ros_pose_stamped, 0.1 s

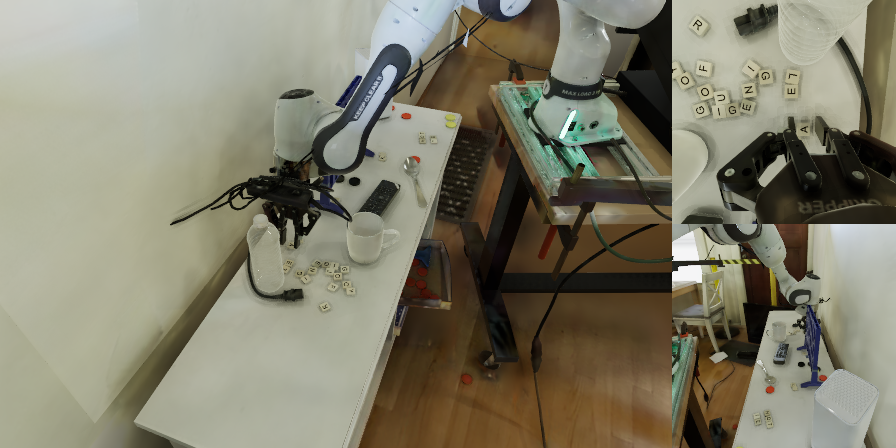R 681 294 28, 9 24 -97, 94 -34 0, 32. Camera 566 1070 825, 1 -72 -69, -100 0 -1
pose: {position: {x: 0.6811, y: 0.2937, z: 0.0279}, orientation: {x: -0.813, y: -0.569, z: -0.105, w: 0.071}}
gripper: {position: 0.0318}

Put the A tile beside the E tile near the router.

pose: {position: {x: 0.6810, y: 0.2936, z: 0.0180}, orientation: {x: -0.810, y: -0.572, z: -0.108, w: 0.071}}
gripper: {position: 0.0317}
